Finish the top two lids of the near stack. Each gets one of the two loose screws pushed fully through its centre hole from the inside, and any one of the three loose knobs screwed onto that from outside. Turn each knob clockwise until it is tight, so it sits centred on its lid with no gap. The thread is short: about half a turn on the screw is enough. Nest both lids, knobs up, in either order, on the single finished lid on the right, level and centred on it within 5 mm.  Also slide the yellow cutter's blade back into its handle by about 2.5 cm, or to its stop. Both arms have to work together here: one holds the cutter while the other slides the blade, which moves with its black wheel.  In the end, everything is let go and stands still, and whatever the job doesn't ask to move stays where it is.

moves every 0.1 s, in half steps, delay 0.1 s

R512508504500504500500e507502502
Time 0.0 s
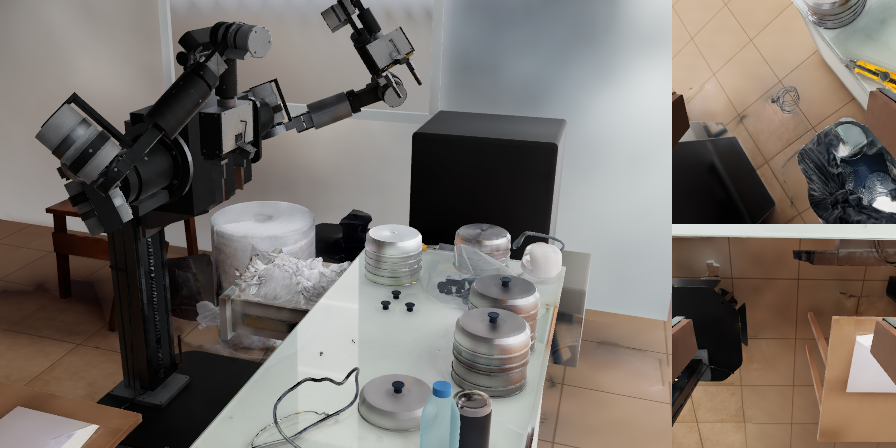C520 R450611611499600499466498406074e408583560 L560596810553582479424535445074e550606856

R544530514503518501500e526512505
R584560524505534502500e549524512
R614594532508544504500e568538517
R631624536506552504500e579550524
R636650539501558504500e586560530
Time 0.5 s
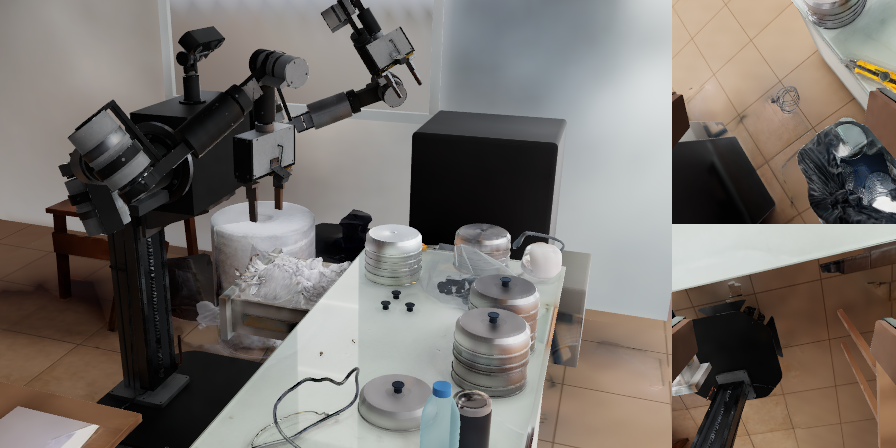C520 R475631618498600504436502423074e420591563 L560596810553582479424535445074e550606856

R630670539499558503500e585570534
R613676535496554501500e580576536
R595670531494548502500e570574538
R572652527496538500500e556566535
R548618520496526500500e538552526
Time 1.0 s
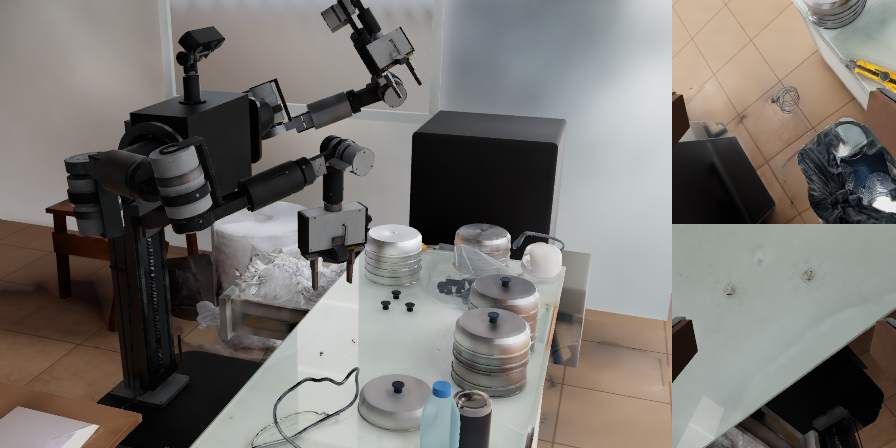C520 R505678627500600501407500464074e439608572 L560596810553582479424535445074e550606856

R526570512496516501500e524532519
R508526505498506501500e509512507
R501504502
hold
hold
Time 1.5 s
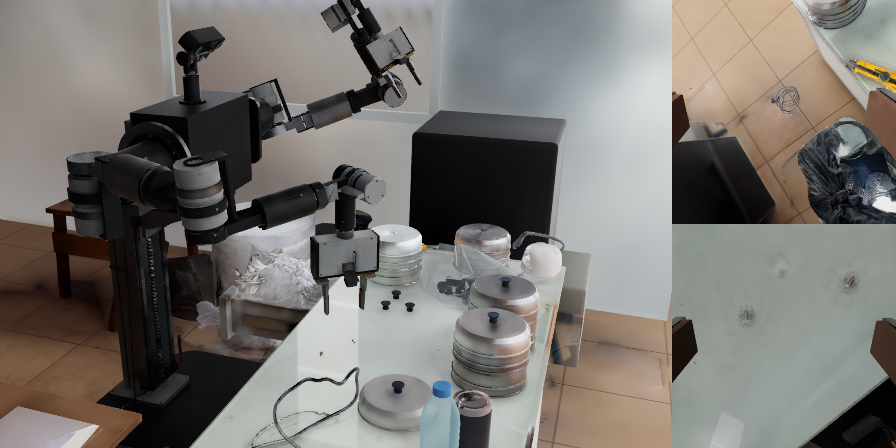C520 R507684628499600500405499468074e444615576 L560596810553582479424535445074e550606856

hold
R513534519500502500500e516520513
R535600559500506500500e544556543
R532612569e547562551
R511556536e522532524
R501512508
hold
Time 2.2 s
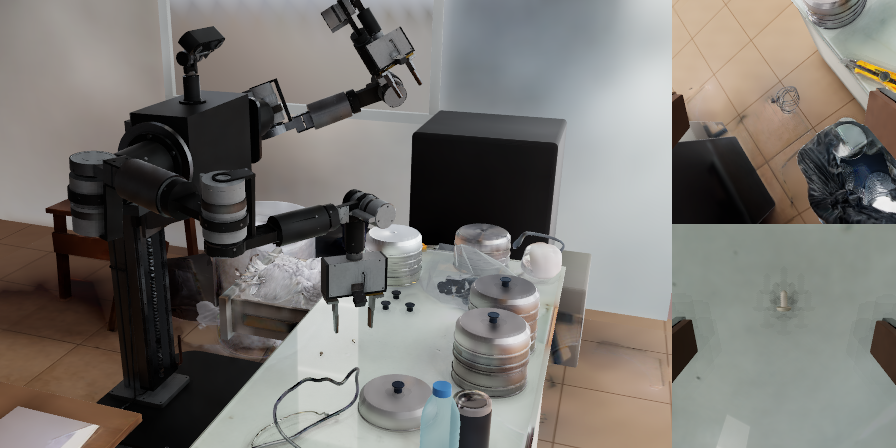C520 R512701638499600500404499470074e450622583 L560596810553582479424535445074e550606856

hold
hold
R500502500500500500485
R500504500500500500485
R500504500500502500494
R500504500
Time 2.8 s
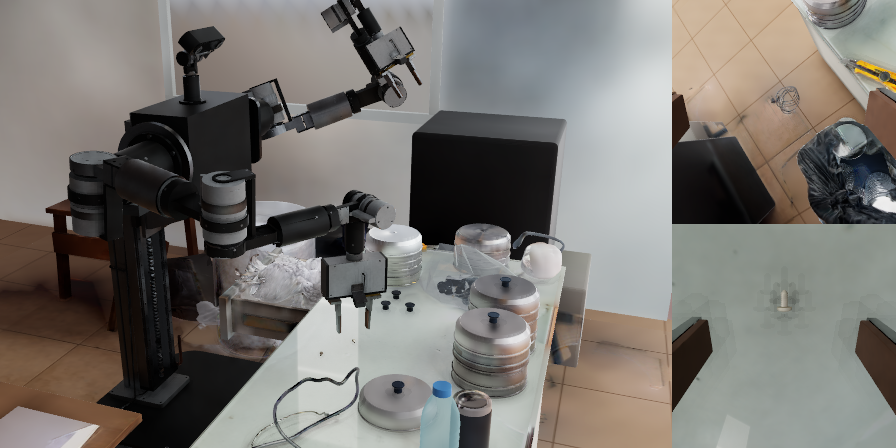C520 R512701638499600500404499471061e450622583 L560596810553582479424535445074e550606856

hold
R500504500500500500485
R500506500500500500485
R500506500500500500494
R500506500
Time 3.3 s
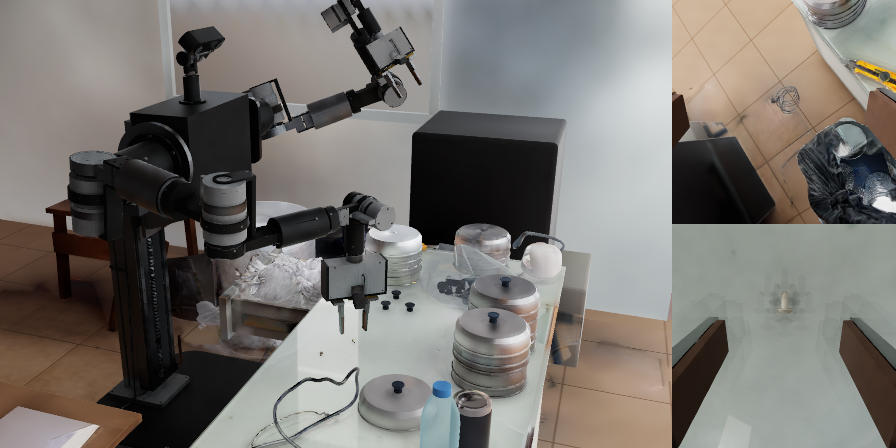C520 R513702638500600500404500471047e450623583 L560596810553582479424535445074e550606856

hold
R500504500500500500484
R500504500500500500485
R498504501500500500494
R500506500
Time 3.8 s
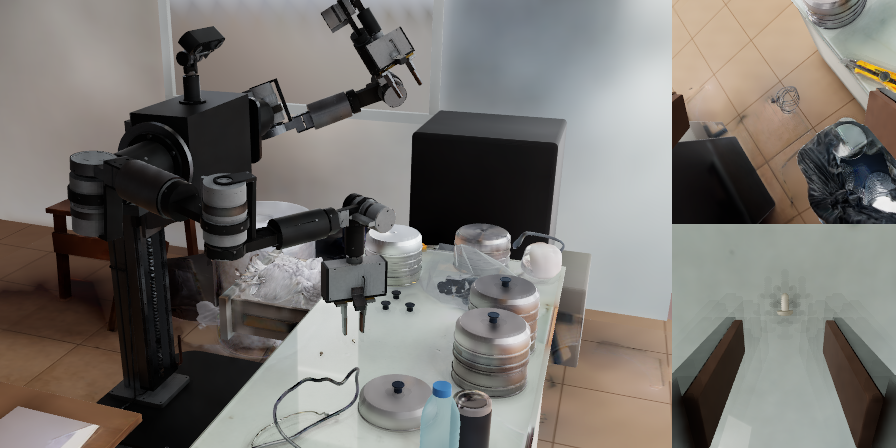C520 R512703638500600500404500471032e450624583 L560596810553582479424535445074e550606856

R500504500
R500504500500500500485
R500506500500500500485
R500506500500500500493
R500504500
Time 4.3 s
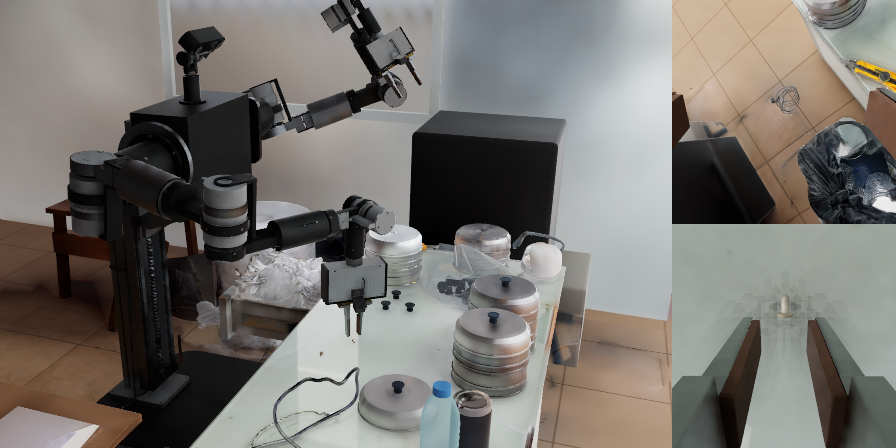C520 R513704639500600500404500471018e450624583 L560596810553582479424535445074e550606856

R500504500
hold
R500504500
hold
R498502501
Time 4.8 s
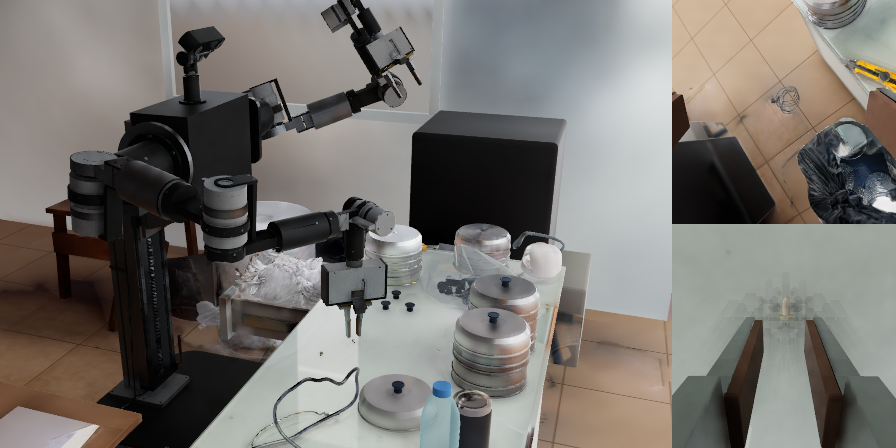C520 R513705639500600500404500471017e450625583 L560596810553582479424535445074e550606856

R500504500
hold
R500502500
R500502500
R500504500
R500504500
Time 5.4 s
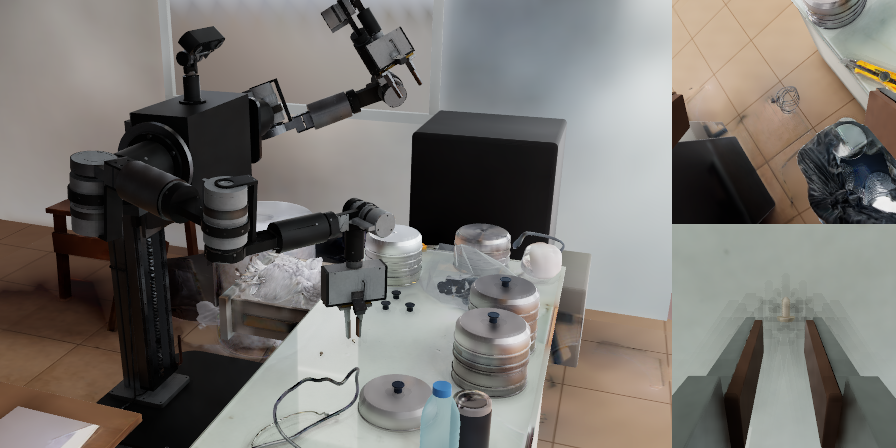C520 R513706639500600500404500471017e450625583 L560596810553582479424535445074e550606856

R500504500
hold
R500502500
R500502500
R500504500
R500504500
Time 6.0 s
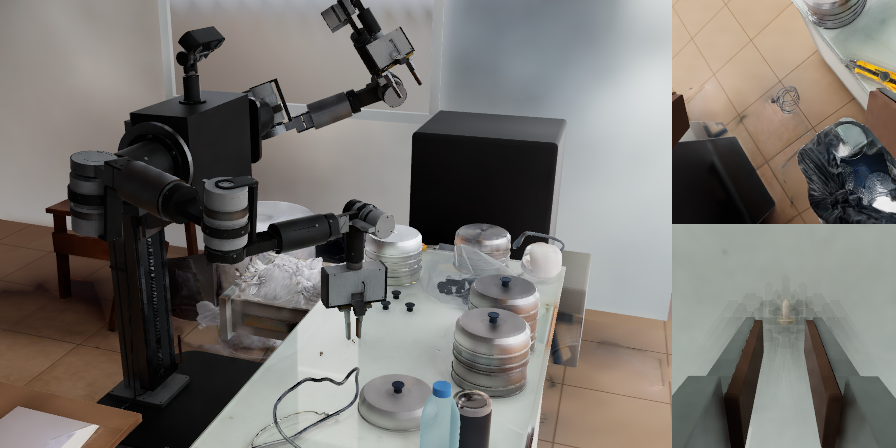C520 R513707639500600500404500471017e450625583 L560596810553582479424535445074e550606856

R498504501
hold
R500502500
R500502500
R500504500
R500504500
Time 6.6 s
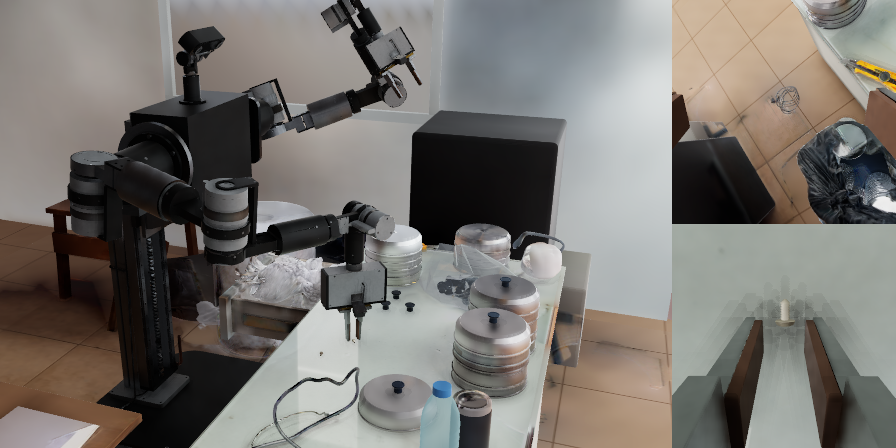C520 R512707639500600500404500471017e450626583 L560596810553582479424535445074e550606856

R499504498
hold
R500502500
R500502500
R500504500
R500504500
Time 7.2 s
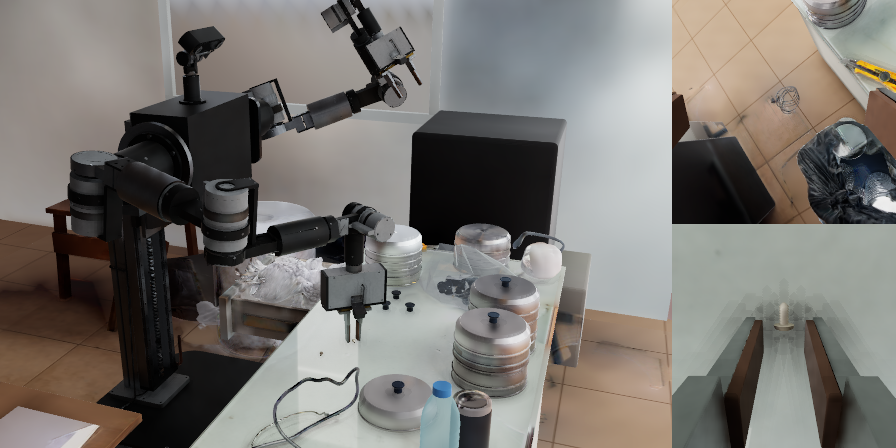C520 R512708639500600500404500471017e450626583 L560596810553582479424535445074e550606856

hold
R500504500
R500500500
hold
hold
R500498500
R500496500
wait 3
R499500503
R497500503
hold
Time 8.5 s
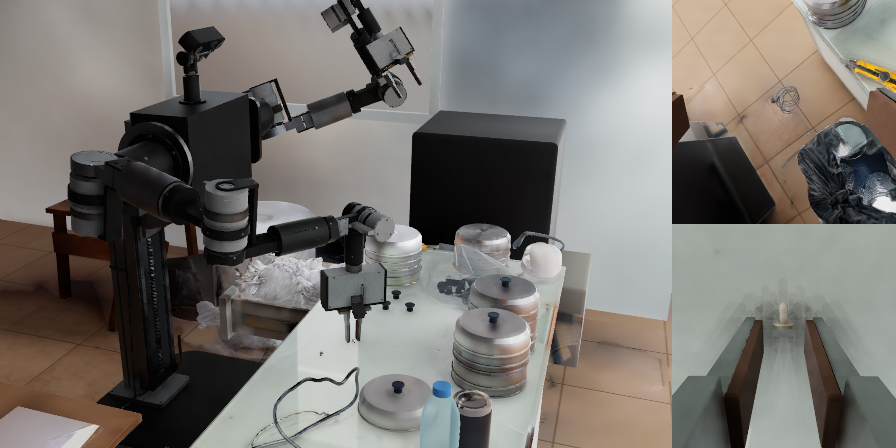C520 R512708639500600500404500471017e450626583 L560596810553582479424535445074e550606856

hold
hold
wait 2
R501500502500500500489 L500500500500500500460
R501500502500500500489 L500500500500500500460
L500500500500500500460
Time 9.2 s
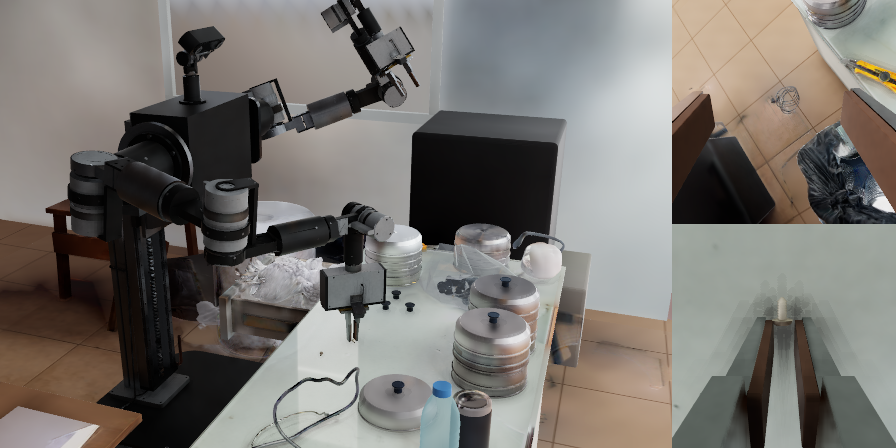C520 R512708639500600500404500471005e450626583 L560596810553582479424535445032e550606856

L500500500500500500471
L500500500500500500486
L500500500500500500495
hold
hold
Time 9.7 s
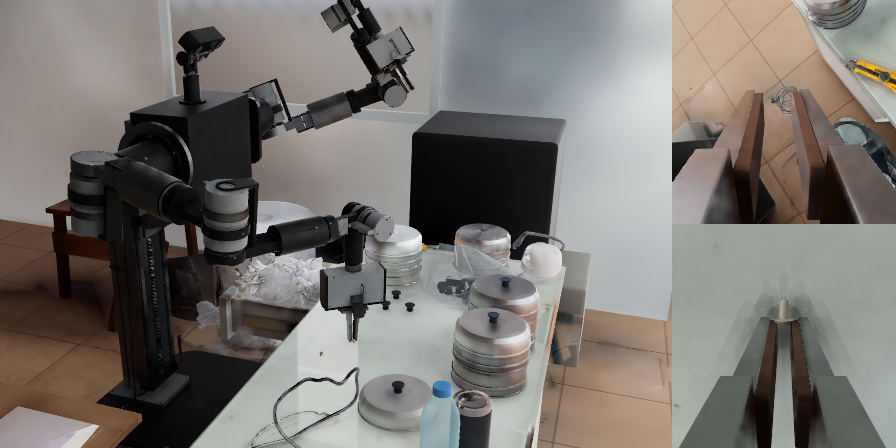C520 R512708639500600500404500471005e450625583 L560596810553582479424535445011e550606856

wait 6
R500484500
R500470500
R500464500
R500464500
R502480499
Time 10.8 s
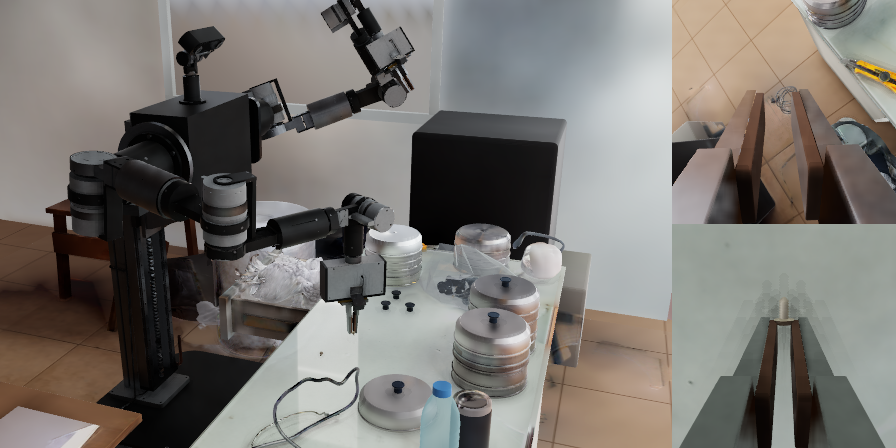C520 R512701639500600500404500471005e450623583 L560596810553582479424535445011e550606856

R502494499
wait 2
Re499500498
R501496504500494500500e501498502
R505490507500488500500e504496505
R506486511502484499500e505494507
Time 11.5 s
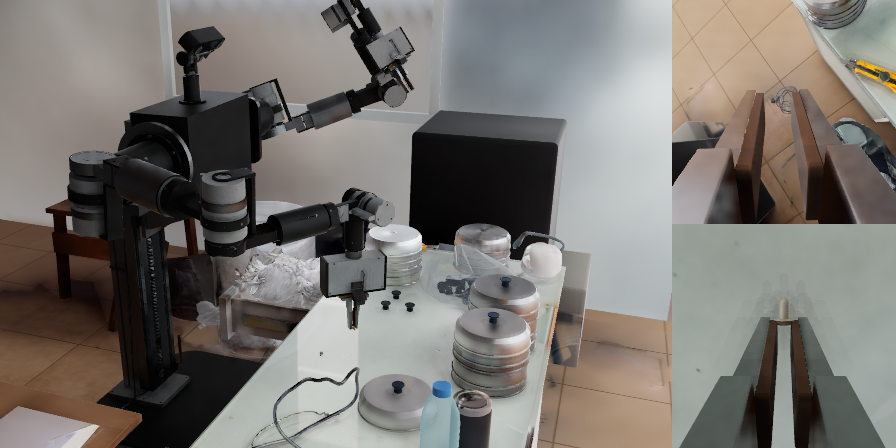C520 R513699640500600500406500465005e451621584 L560596810553582479424535445011e550606856

R507482514502480499500e508490510
R511476517499476498500e512488515
R512472521499472498500e513486519
R513470523500468500500e514484520
R514468525500464500500e515484522
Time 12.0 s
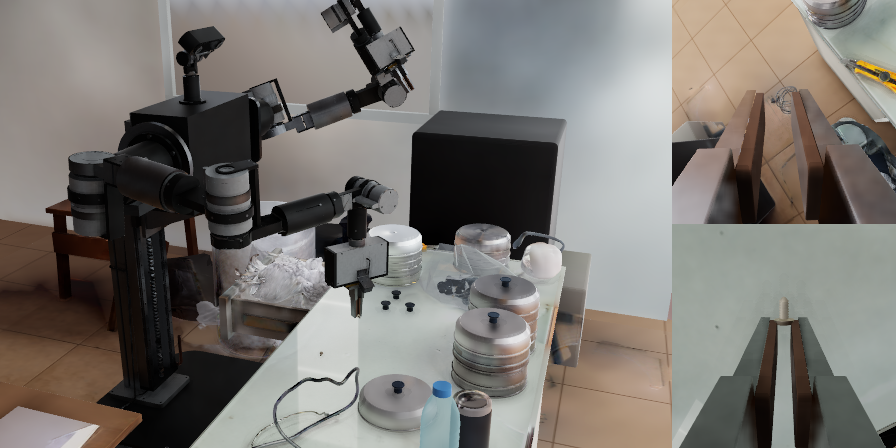C520 R515693644500600500417500445005e453618587 L560596810553582479424535445011e550606856

R513464529499462498500e515482522
R512460532501460497500e515480524
R513458534501456497500e516478526
R513456536499454498500e518476530
R510456537499452498500e516476532
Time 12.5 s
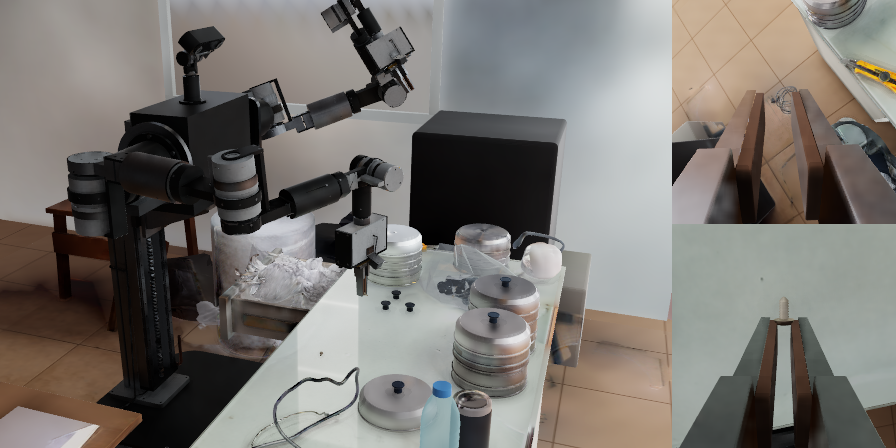C520 R518682653501600501446501416005e457613594 L560596810553582479424535445011e550606856

R508454540500450500500e516476532
R508452540500448500500e515474535
R507452540499448498500e514472533
R503454542499448498500e513474536
R502454544499446498500e513474536
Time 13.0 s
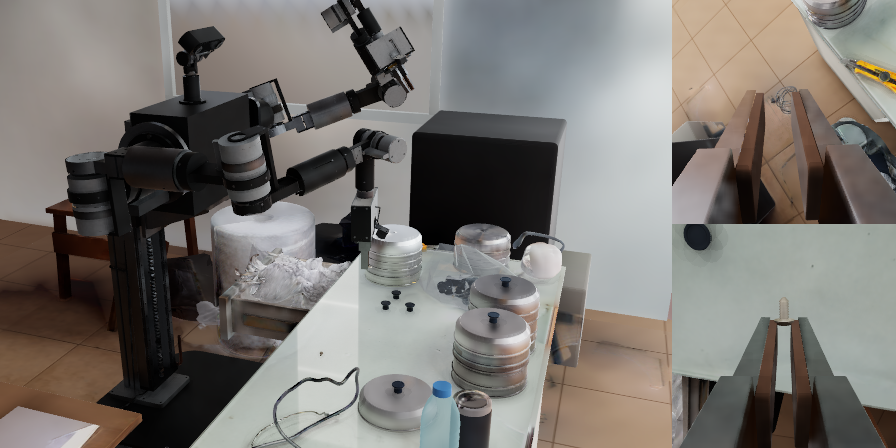C520 R520670663502600501493501400005e461606603 L560596810553582479424535445011e550606856

R501454542497446499500e512472538
R498454541498448501500e512472538
R496454542500448500500e509474535
R496456542500450500500e508476533
R494460541500452500500e507476536
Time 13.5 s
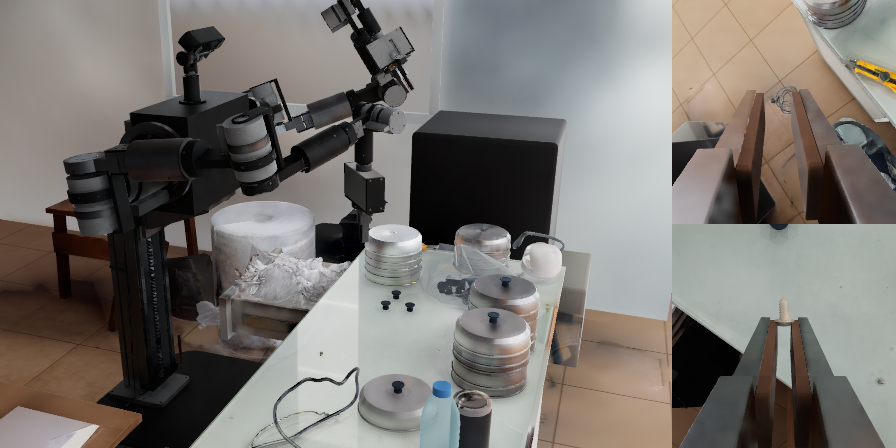C520 R519657675501600501547500412005e464599613 L560596810553582479424535445011e550606856

R493462539500452500500e506476532
R492462535497454499500e504478533
R490466536497456499500e504480533
R491468533500458500500e502480529
R490470531500462500500e502482527
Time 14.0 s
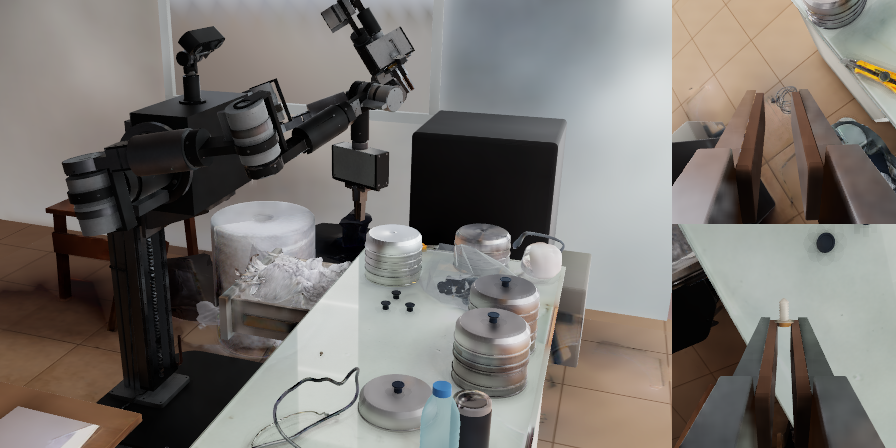C520 R517648684501600501577500436005e465594620 L560596810553582479424535445011e550606856

R491474527498466501500e502484527
R492478524498468501500e501486525
R491482522500474500500e501488519
R492484518501478502500e499490515
R494486513500482500500e500492513
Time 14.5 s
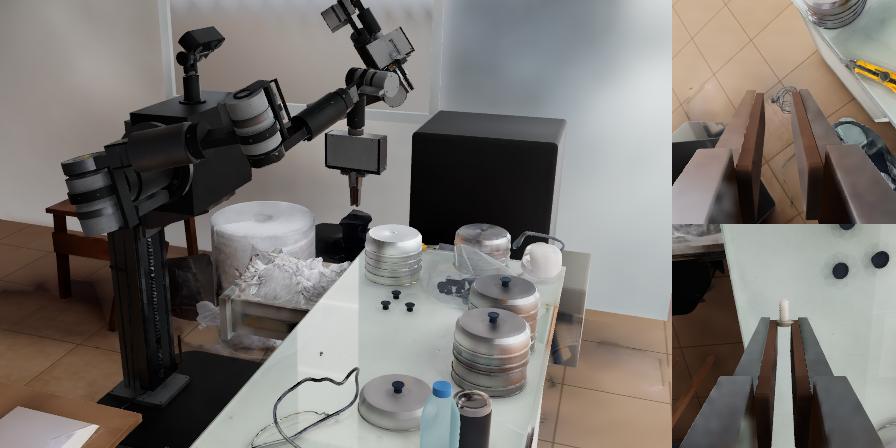C520 R514643690500600500592500460005e466590626 L560596810553582479424535445011e550606856

R495492510500488500500e499494509
R498496505500492500500e500496506
Re501500504
hold
hold
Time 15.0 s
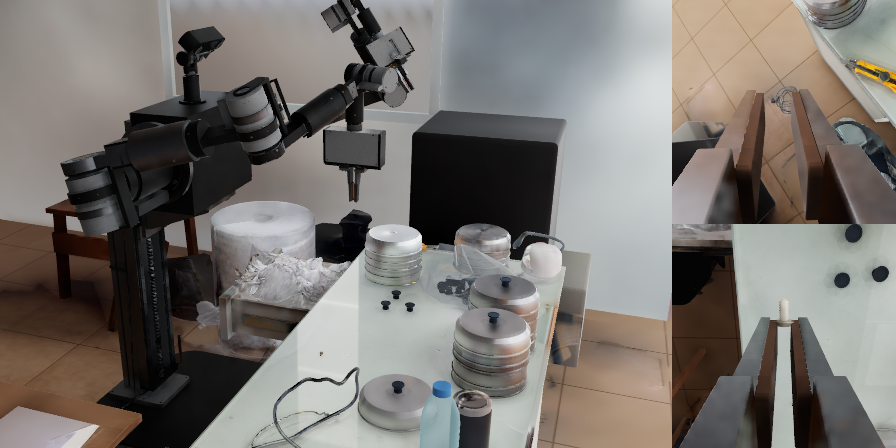C520 R514641691500600500594500466005e465589627 L560596810553582479424535445011e550606855

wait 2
L500502496e500502500
L501510480499506503500e501508497
L500522460498516505500e504520492
L497534441498522507500e505528490
L495544423496526508500e504536488
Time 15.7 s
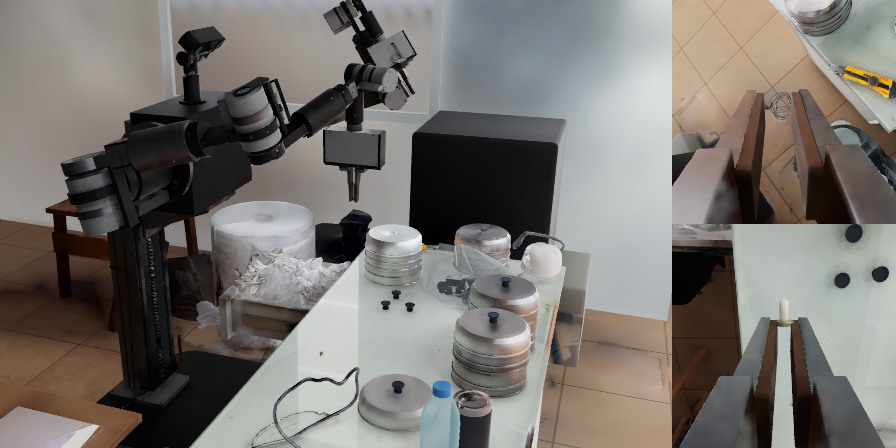C520 R514641691500600500594500466005e466589627 L560600802548583472418532453011e551610854

L491552407495532510500e505544485
L483560397493536511500e504552483
L476564389490538512500e502558482
L469568382487540516500e499564481
L461570378483542517500e497570480
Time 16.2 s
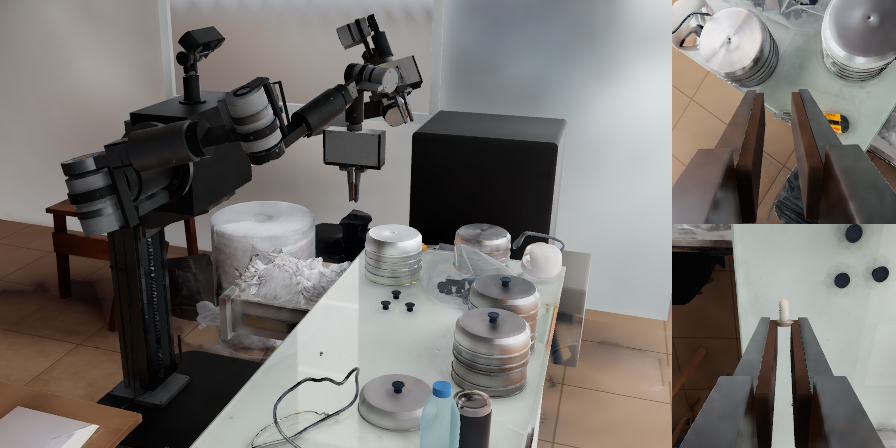C520 R514641691500600500594500466005e466589627 L553618769522583449402517486011e551626849

L451568375480542516500e495574481
L443566376476540515500e490576480
L438560380472540517500e487580481
L436554385470536518500e483580483
L434548392468532518500e478580482
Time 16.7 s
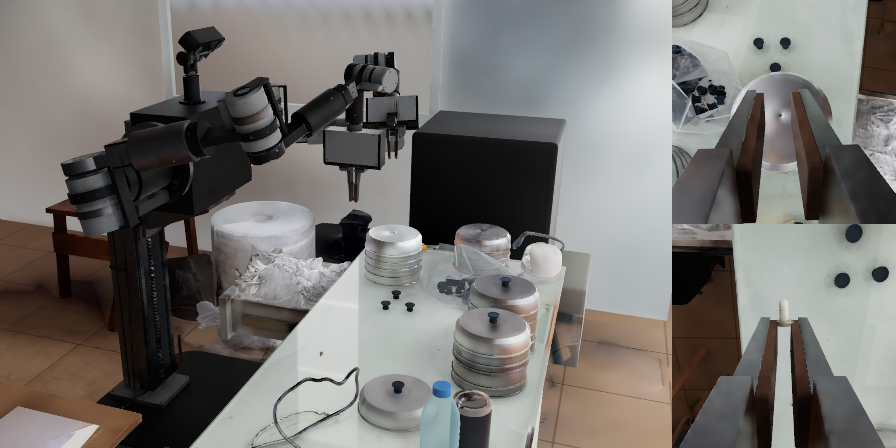C520 R514641691500600500594500466005e466589627 L537632735487566426402504521011e547646845

L435542400466528517500e475580484
L440534407465522515500e474578486
L445528416465518515500e470574488
L452522424465514515500e468572489
L460516434466510517500e467568491
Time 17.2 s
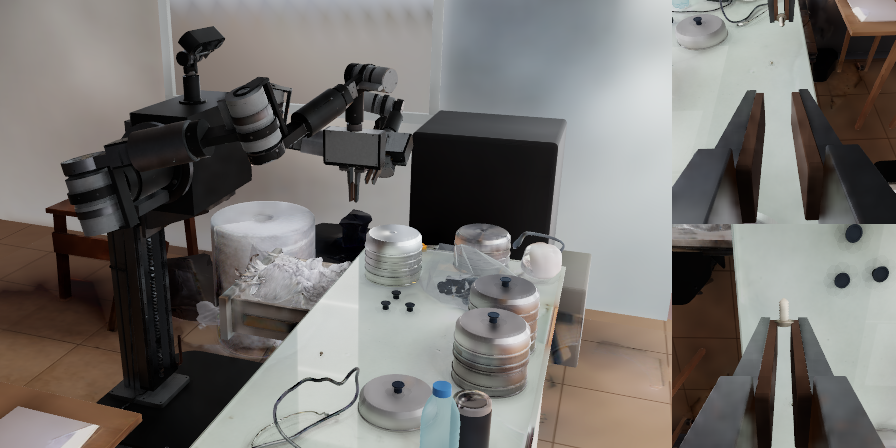C520 R514641691500600500594500466005e466589627 L522639712465534413407501537011e540666841

L466514442468506516500e466564494
L474514452471500513500e466558496
L481512460474498512500e468550495
L487510466478498510500e471542496
L492508473482496509500e475536496
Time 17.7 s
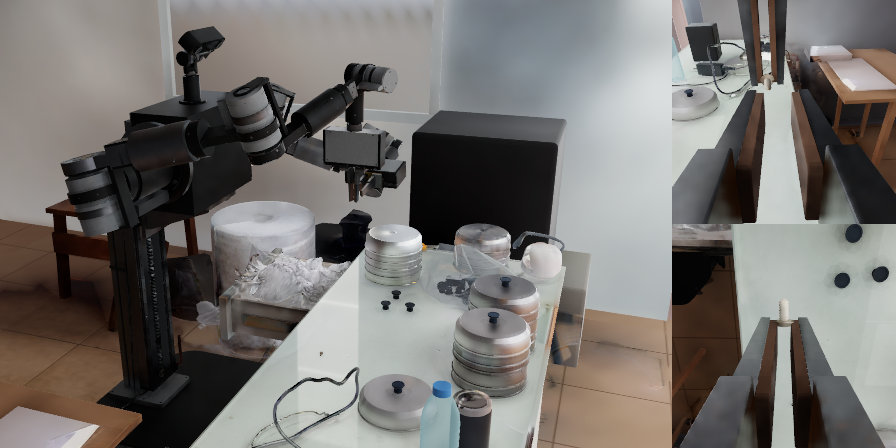C520 R514641691500600500594500466005e466589627 L517641701463509408407500537011e533678840

L495508481485496506500e478530498
L497508486489496504500e484522497
L497504493495498504500e491512499
L497502497e497502499
hold
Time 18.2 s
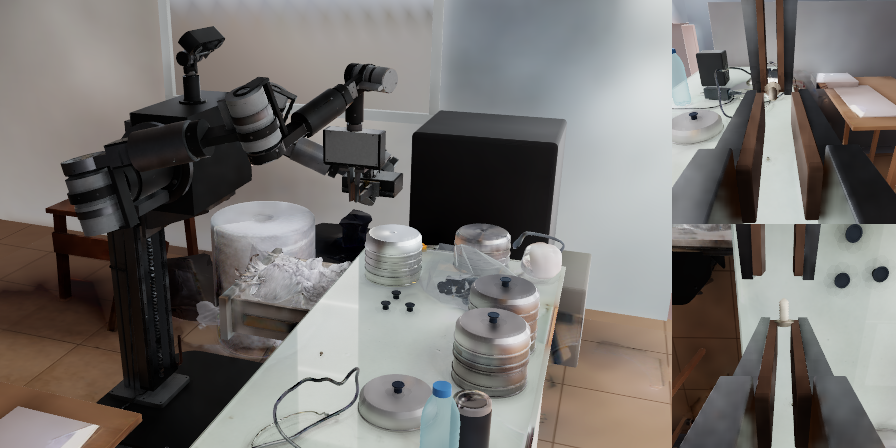C520 R514641691500600500594500466005e466589627 L516642698465500406406500535011e529684840

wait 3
L501500497
L500500496
L499500496
L500500496
L500500496
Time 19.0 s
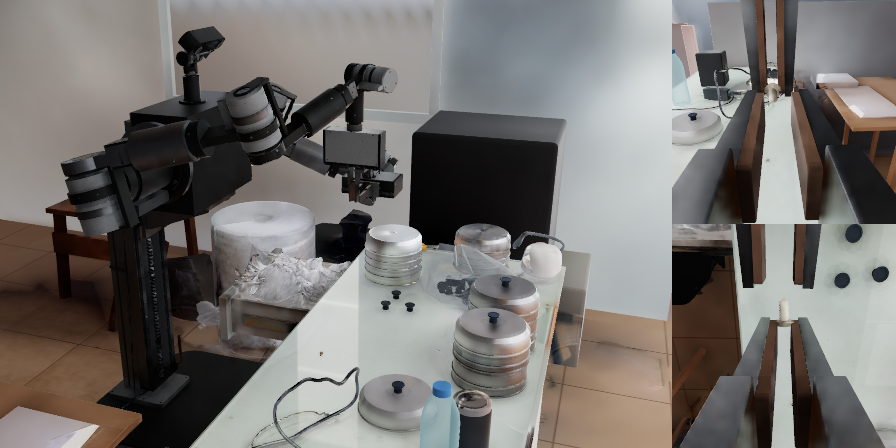C520 R514641691500600500594500466005e466589627 L516642697465500406406500535011e529684839

L499500496
L499500496
L500500494
L500500494
L500500496
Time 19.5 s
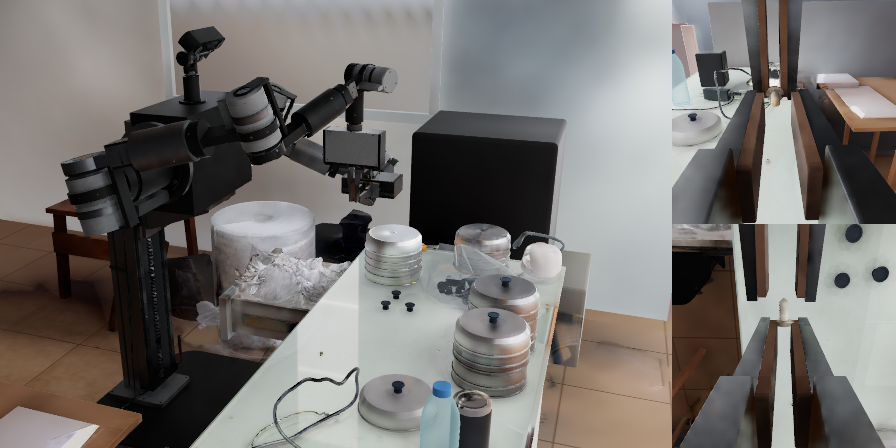C520 R514641691500600500594500466005e466589627 L516642696465500406406500535011e529683838

L500500496
hold
L499500496
L499502496
hold
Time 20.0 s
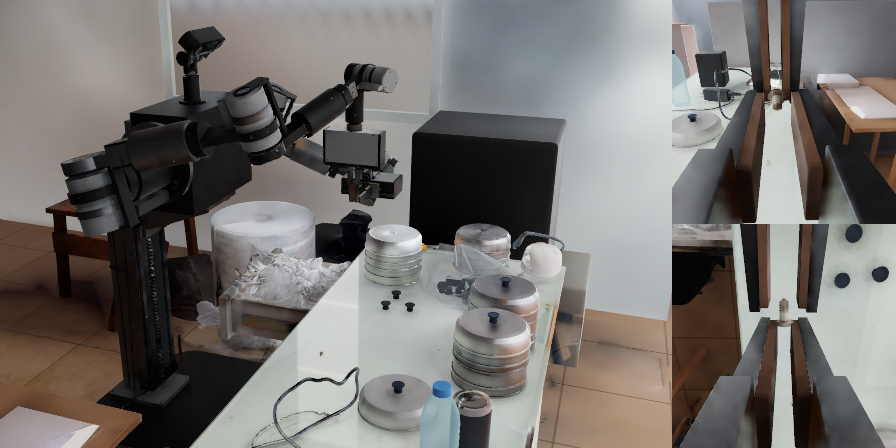C520 R514641691500600500594500466005e466589627 L516642695465500406406500535011e529683837

hold
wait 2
L500500500500500500495
L500500500500500500495
L500500500500500500495
hold
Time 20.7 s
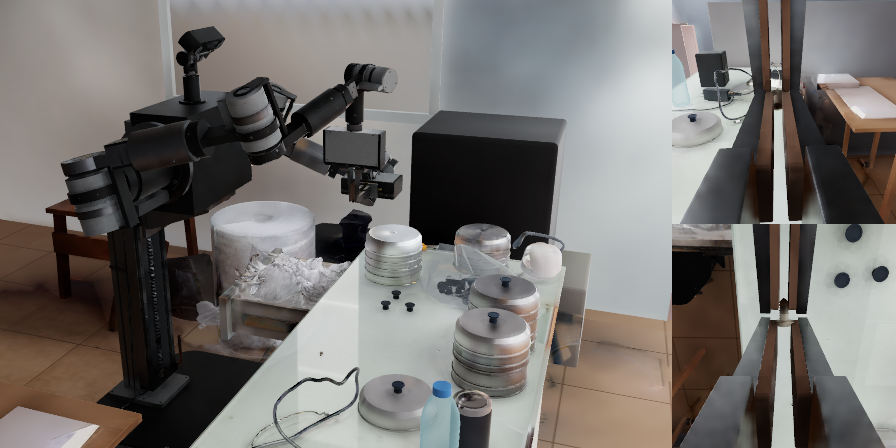C520 R514641691500600500594500466005e466589627 L516642695465500406406500535002e529683837

hold
hold
hold
L500500500500500500505
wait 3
R500500500500500500505
R500500500500500500505
hold
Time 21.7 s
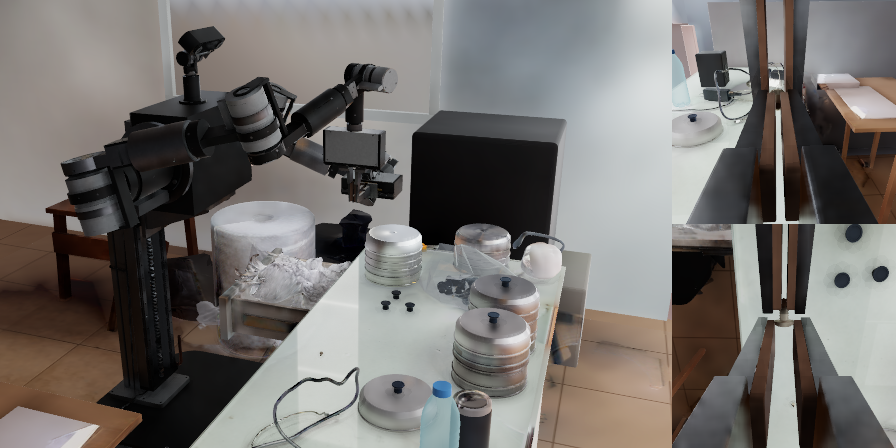C520 R514641691500600500594500466009e466589627 L516642695465500406406500535002e529683837

hold
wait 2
R500500500500500500507
R500500500500500500507
hold
hold
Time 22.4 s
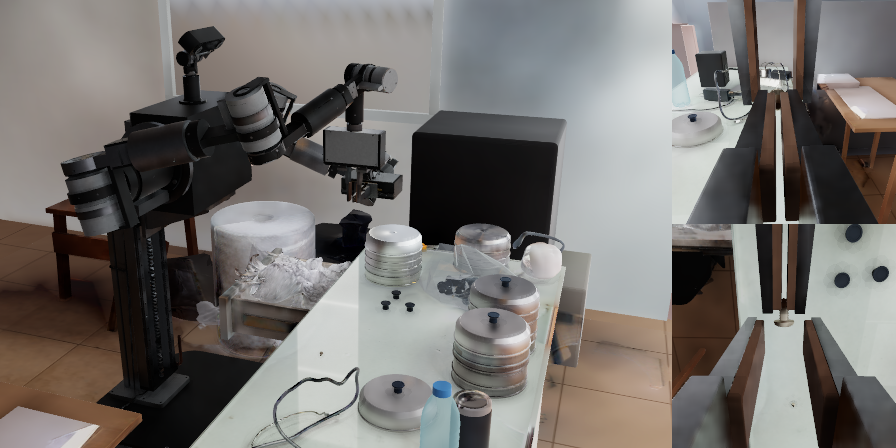C520 R514641691500600500594500466016e465591623 L516642695465500406406500535002e529683837

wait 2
R500500500515500494500
R500500500530500489500
R499502496534502489500
R499502496534502489500
R500500494534500487500
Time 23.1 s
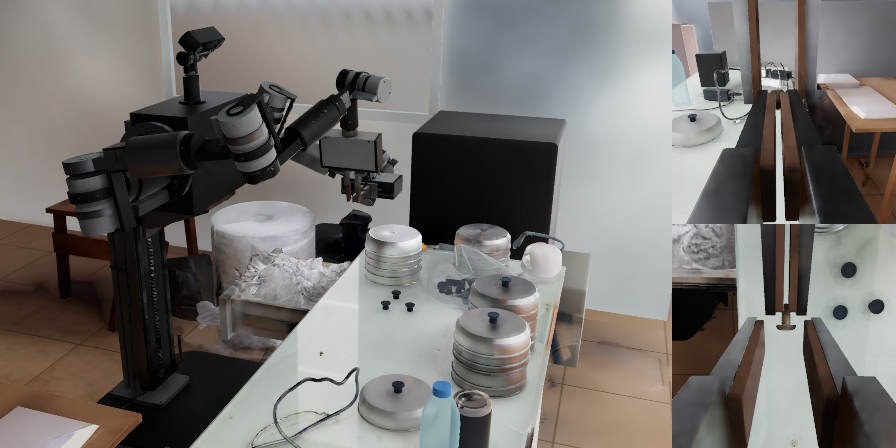C520 R514641692509597524594500465016e462598609 L516642695465500406406500535002e529683837

R500500494532500488500
R498502494532502488500
R499502496534502489500
R499502496534500489500
R499502496534500487500
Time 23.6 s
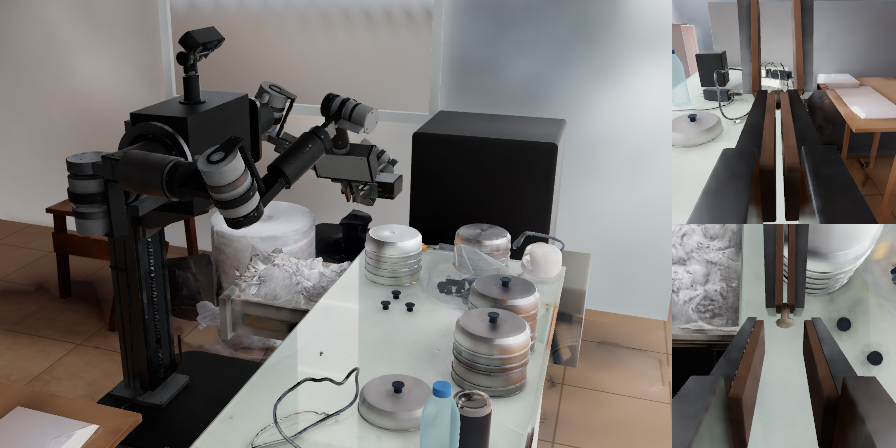C520 R514641692521580556594500465016e453616588 L516642695465500406406500535002e529683837

R498502494534500487500
R500502494534500487500
R498502494534500489500
R498502494534500489500
R499502496534502487500
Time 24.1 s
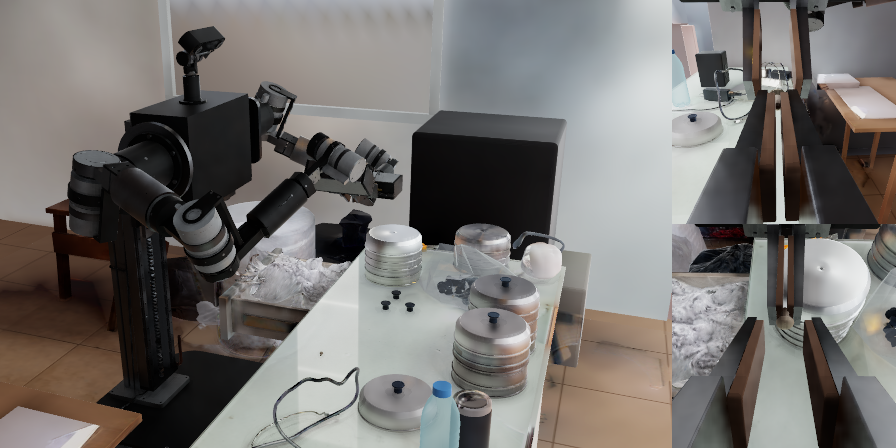C520 R514640691529557577594499466016e444636577 L516642695465500406406500535002e529683837

R499504496534502489500
R498504494533500490500
R498502494532500488500
R499502496534500487500
R499504496534500489500
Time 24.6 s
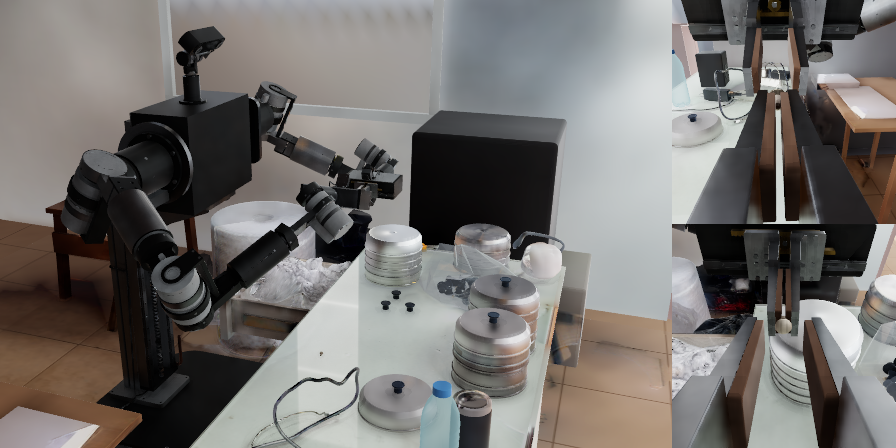C520 R514640690534523591594499465016e432658574 L516642695465500406406500535002e529683837

R499504496519500495500
R497504499
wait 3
R501500504
R502502506
R502502506
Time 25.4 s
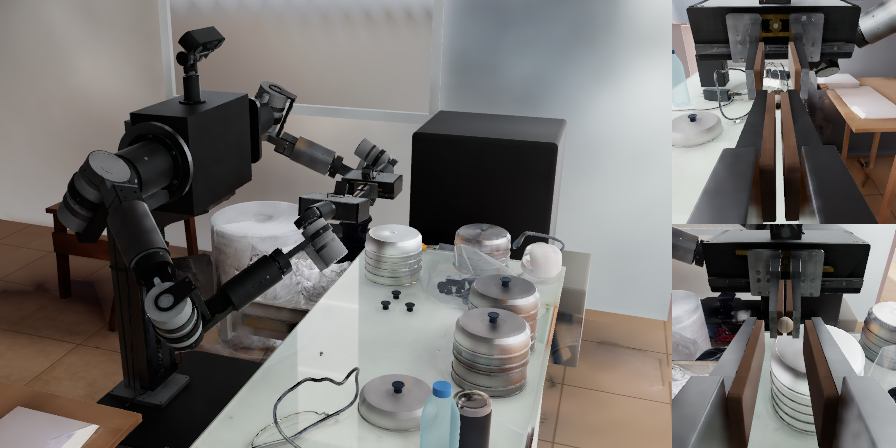C520 R514641691535518592594499465016e428666576 L516642695465500406406500535002e529683837

R501502504
R501502504
R501502504
R501502504
R502502506
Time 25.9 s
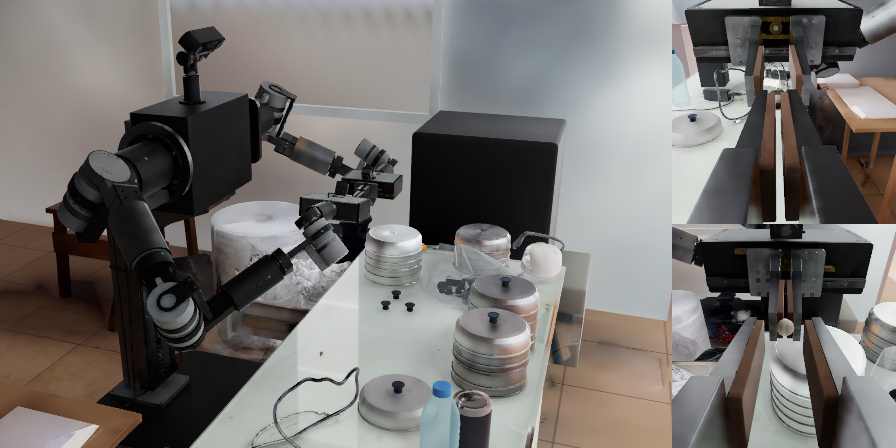C520 R514641691535518592594499465016e429667577 L516642695465500406406500535002e529683837

R501502504
R501500504
R503500503
R501502504
R502502506
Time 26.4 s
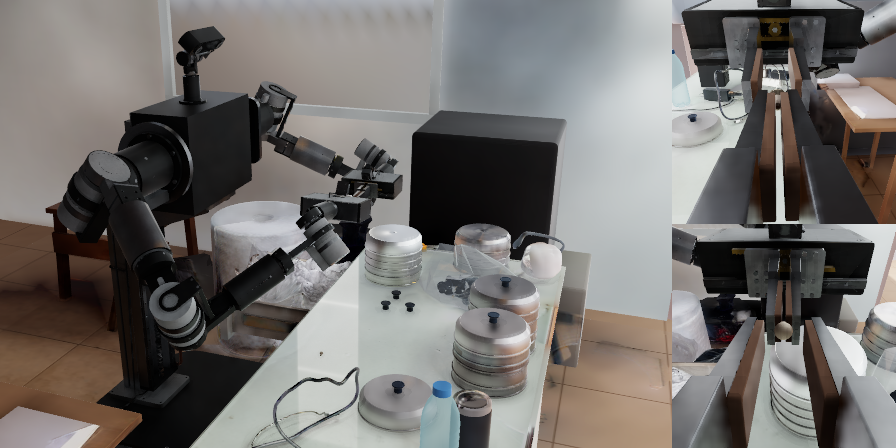C520 R514641692535518592594499465016e430667577 L516642695465500406406500535002e529683837

R501502504
hold
hold
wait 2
R500500500500500500490
R500500500500500500490
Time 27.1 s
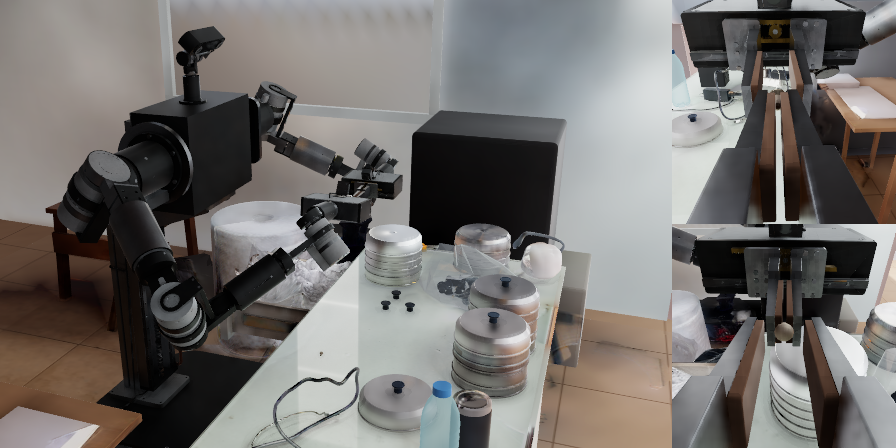C520 R515641693535518592594499465007e430667578 L516642695465500406406500535002e529683837

hold
hold
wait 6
L500500500500500500514
L500500500500500500507
hold
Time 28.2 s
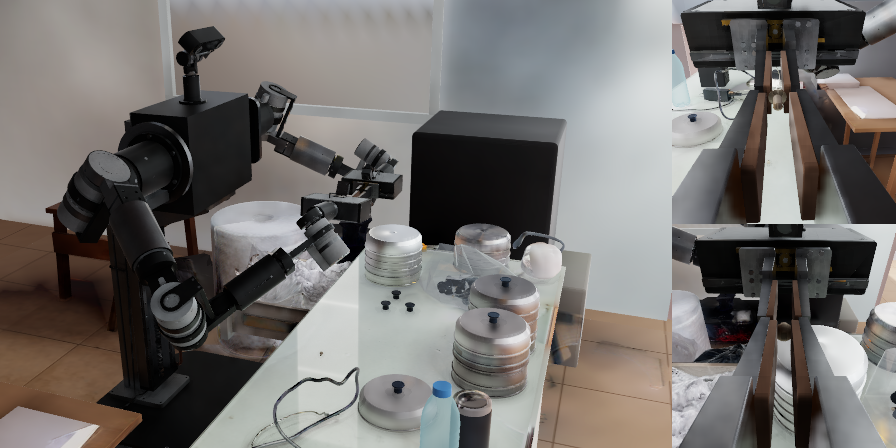C520 R515641693535518592594499465005e430667578 L516642695465500406406500535009e529683837

hold
hold
hold
hold
L500500500500500500508
L500500500500500500508
